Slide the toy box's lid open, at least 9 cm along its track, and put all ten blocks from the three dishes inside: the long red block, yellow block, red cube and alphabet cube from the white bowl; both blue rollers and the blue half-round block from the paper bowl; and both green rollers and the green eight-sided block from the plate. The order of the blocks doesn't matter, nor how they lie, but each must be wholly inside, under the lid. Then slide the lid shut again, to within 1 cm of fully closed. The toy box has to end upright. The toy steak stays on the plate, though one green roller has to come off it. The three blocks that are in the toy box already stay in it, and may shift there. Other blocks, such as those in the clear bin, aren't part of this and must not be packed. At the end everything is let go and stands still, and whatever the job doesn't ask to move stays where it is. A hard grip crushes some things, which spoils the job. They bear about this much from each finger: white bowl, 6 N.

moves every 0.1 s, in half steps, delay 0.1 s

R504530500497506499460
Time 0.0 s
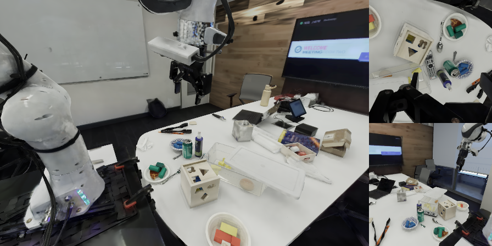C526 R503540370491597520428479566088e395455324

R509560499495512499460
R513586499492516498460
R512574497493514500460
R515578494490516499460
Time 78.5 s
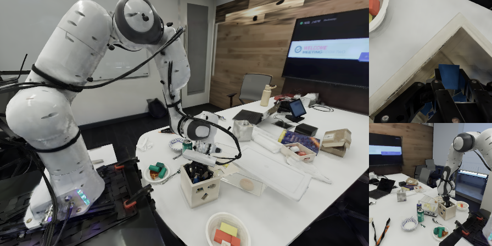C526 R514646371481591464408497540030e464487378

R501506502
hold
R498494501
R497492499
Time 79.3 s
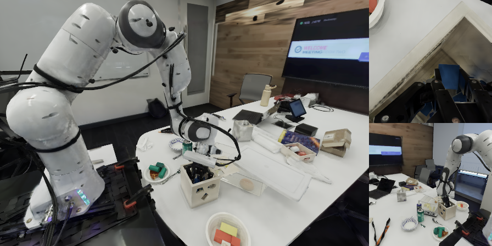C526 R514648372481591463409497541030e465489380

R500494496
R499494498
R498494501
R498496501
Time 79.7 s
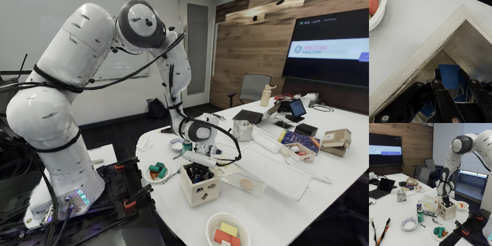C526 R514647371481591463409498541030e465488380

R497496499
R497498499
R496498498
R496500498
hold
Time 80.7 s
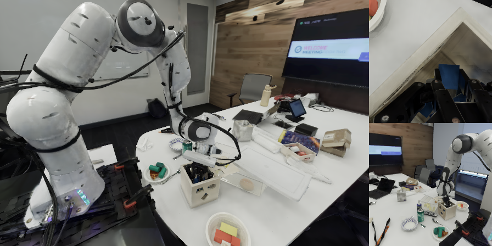C526 R514647371481591463409498541030e465488380

R501500502502498499508
R501500502502498499508
hold
hold
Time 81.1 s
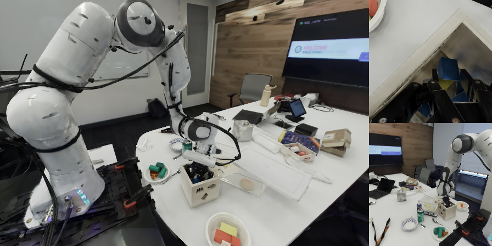C526 R514647371481591463409498541038e465488379

hold
hold
hold
hold
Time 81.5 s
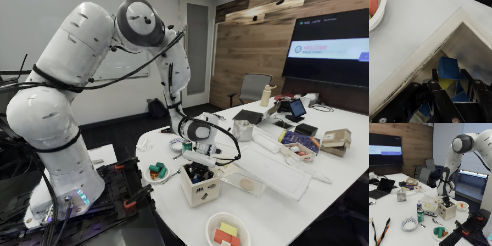C526 R514647372481591463409498541038e464487379

hold
R500454500
R500406500
R496362500
R491334501
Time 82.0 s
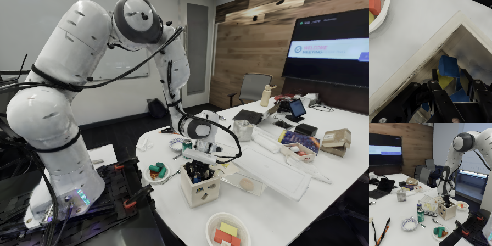C526 R515640372482592464409498541038e461482377

R477352504498506501500
R466382508500510500500
R453424511500524496500
R450456513499538491500
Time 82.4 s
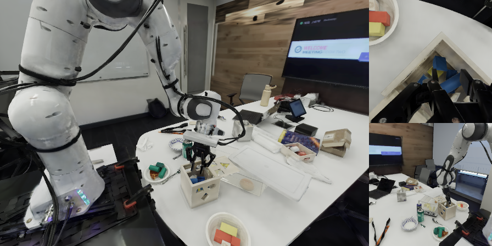C526 R513621374482593467410498543038e452471371

R443478522500550488500
R442488527502556487500
R443494533503558485500
R445494537504558484500
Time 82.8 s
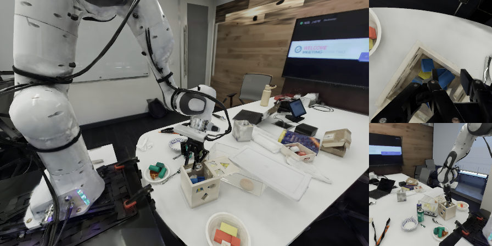C526 R505618378480594472422502563038e446466368

R445494537504558484500
R443494538504558484500
R445494537504558484500
R445496537504560484500
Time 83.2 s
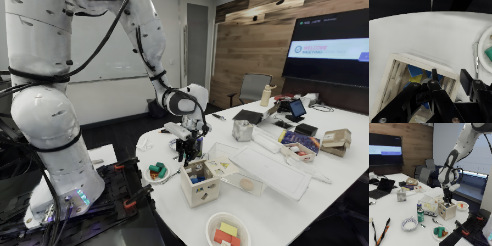C526 R497619383480596480442505581038e442463367

R445498537506560483500
R445498537506560483500
R445500537506558483500
R446502538504558484500
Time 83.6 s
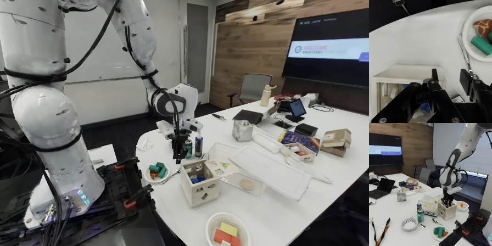C526 R489619388484598487466507594038e437461366

R440508544505556485500
R433512548504552486500
R427522554505546488500
R424528556504542491500
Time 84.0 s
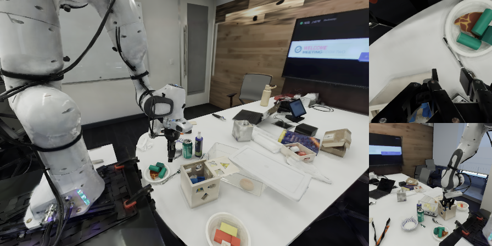C526 R480621394489599493490506599038e433460367

R422534557504540491500
R444528542503530494500
R446536543500530493500
R446544543500532493500
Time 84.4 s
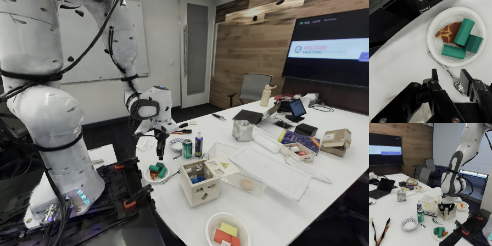C526 R470624401493600497504503600038e431461371

R440550549500534493500
R446548543500528496500
R450548538500526496500
R460544535500524496500
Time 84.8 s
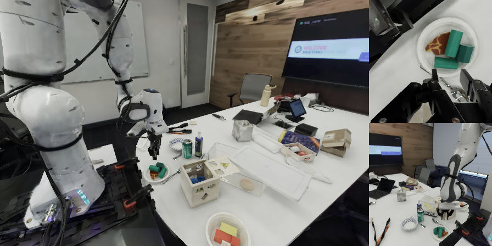C526 R461629406496600499516501599038e430463376

R465540532500524496500
R469536530499520498500
R472532528499518498500
R477528527500516500500
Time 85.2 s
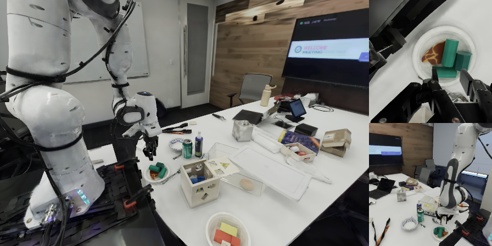C526 R457632409499600499524501597038e431465381

R479526528500516500500
R481526527500514500500
R481526527500514500500
R481526527500514500500
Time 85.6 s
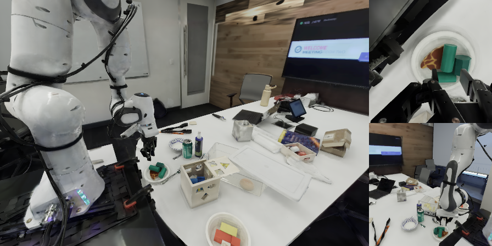C526 R455634410500600500528500596038e430467384

R485524525500512500500
R488522523500510500500
R490520519501508502500
R494518517501508502500
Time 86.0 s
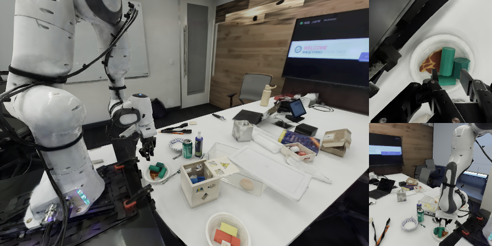C526 R453635411501600500530500596038e430468385

R494518517501508502500
R496516514499508503500
R498514513499506503500
R501512509
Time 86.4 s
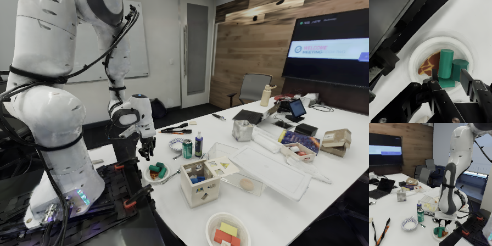C526 R453636413501600500532500595038e431469387

R499508505
R497502502
hold
R499496498
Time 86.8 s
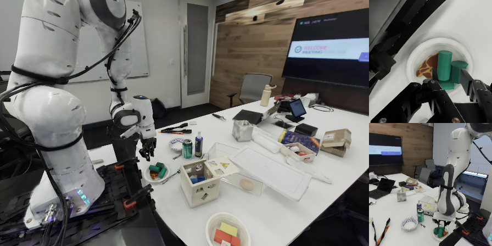C526 R453637414500600500533500594038e431470388

R499496498
R499496498
R499496498
R497496499
R497496499
R497496499
R499494498
R500494500
R500494500
R500496500
hold
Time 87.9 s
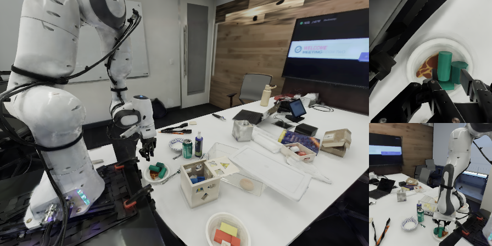C526 R453637414500600500533500594038e431470388

R500498496
R500500496
R500500496
hold
hold
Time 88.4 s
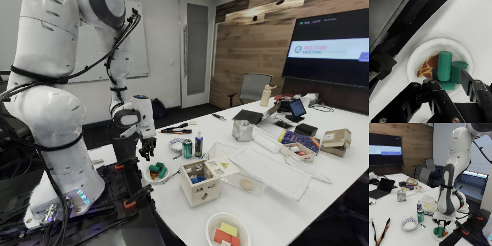C526 R452637413500600500533500594038e431470388

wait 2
R505528509489506504505
R506554515477510509505
R509560523476512507500
R511574526480510502500
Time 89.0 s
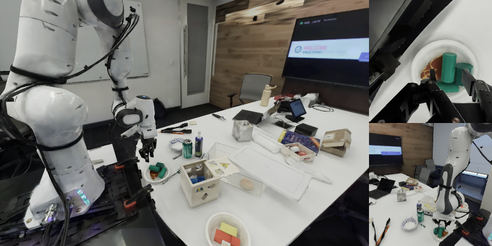C526 R452639413494600494535508593043e429471391

R510580517486508499500
R512574505489506497500
R513566499492506498500
R512558500494506497500
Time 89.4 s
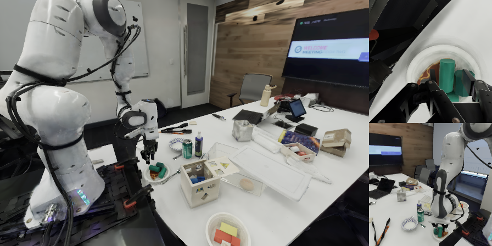C526 R452646415493599488536513592043e427477398

R511544503497504495500
R510542506498504497500
R510540506500504496500
R510540506500504496500
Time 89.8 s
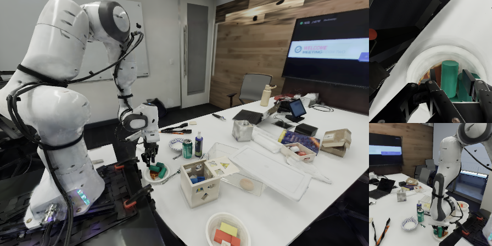C526 R452650415493599487536515592043e429480401

R509542504500504496500
R509544504
R509544504
R509540504
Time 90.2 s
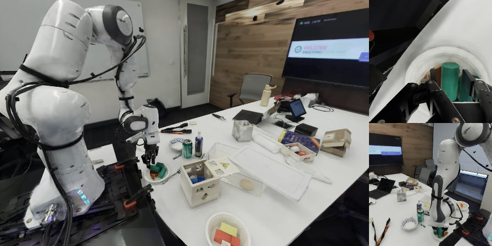C526 R452652414493599487537515592043e430483402

R509534504
R509528504
R507524505
R507522505
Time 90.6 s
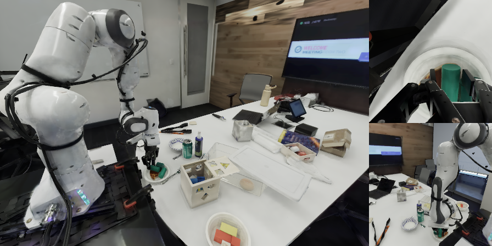C526 R452654414493599487538515591043e431485404

R506520503
R505516501
R503510501
hold
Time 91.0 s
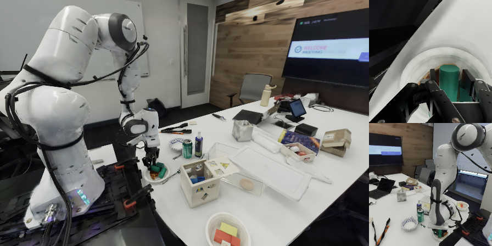C526 R453657415494599487538514591043e432487405

hold
R501494502
R500494500
R500494500
R499494498
R499494498
R499494498
R497494499
R497494499
R497494499
R497494499
R498496497
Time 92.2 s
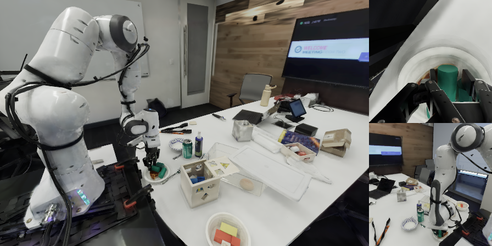C526 R453657415495599487538514591043e432487405

R498496497
R498498497
hold
hold
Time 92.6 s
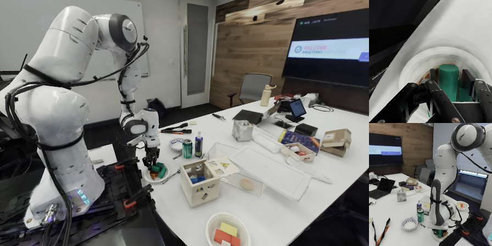C526 R453656415495599487538514591043e432487405

hold
hold
R498500501500500500460
R498500501500500500460
R498500501500500500461
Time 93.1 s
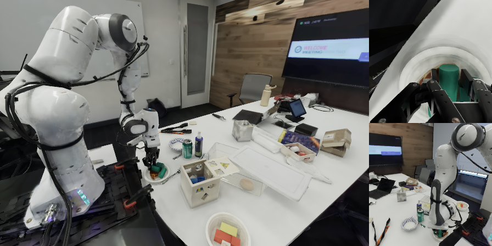C526 R453656415495599487538514591030e432487405

R498500501500500500471
R498500501500500500473
R498500501500500500473
R500500500500500500473
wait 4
R502456499
R503410498500498500490
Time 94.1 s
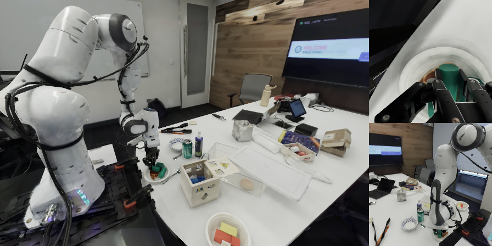C526 R453656415495599487538514591028e430484403

R511370491498494501490
R515342486498490501490
R526336473497486502490
R538342457497488502490
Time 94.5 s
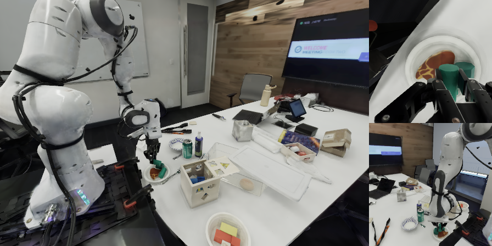C526 R457639414495599486533515593028e423473394

R554368438495480503490
R571392427491472505490
R575428426491468505490
R580454430491468505490
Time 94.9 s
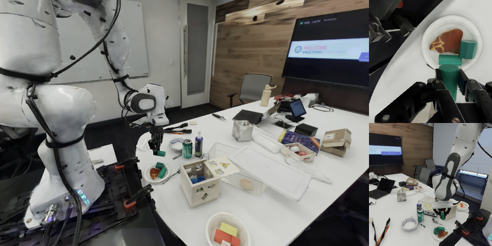C526 R466621405494598482521519596028e420462379

R581472437492468502490
R587486438491468501490
R594494438491468501490
R601496439490470499490
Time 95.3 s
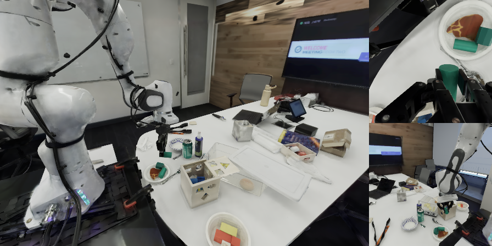C526 R475619396494598479506521597027e423459373

R583498456490478499490
R588502453489478497490
R592504451487474498490
R604506440486470496490
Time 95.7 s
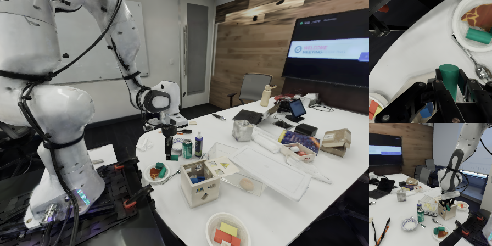C526 R484618390495597477495522597027e426460373

R587504451486478496490
R591504449486478496490
R594504447486476496490
R600504442487472498490
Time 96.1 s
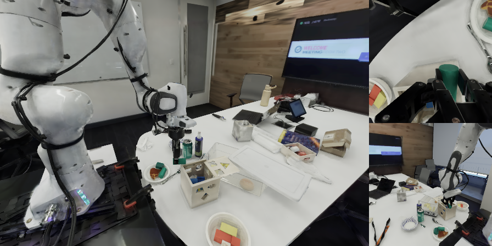C526 R493618383497597474485525596027e430462375

R589504450487478498490
R582506454489480497490
R573506462489482497490
R567506468489482497490
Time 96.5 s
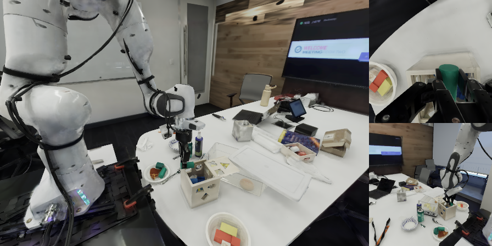C526 R501618377498596472476527593027e433464376

R563506473491484496490
R558506476491484496490
R552506479491486496490
R550506482493488495490
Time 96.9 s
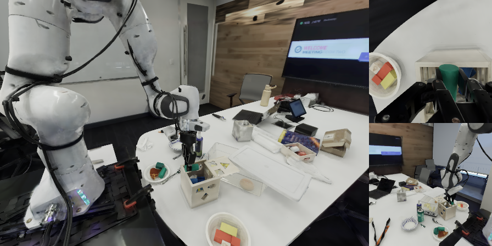C526 R506619373499595470471528591027e435465377

R548506483493488495490
R548506483493490495490
R548506483493490495490
R543506487493490495490
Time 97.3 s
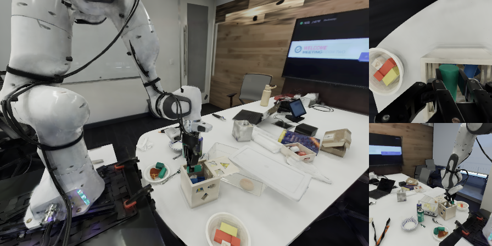C526 R508619372499595469468529590027e436465377

R538506490494492494490
R534506494494494494490
R532506495494494494490
R532506495494494494490
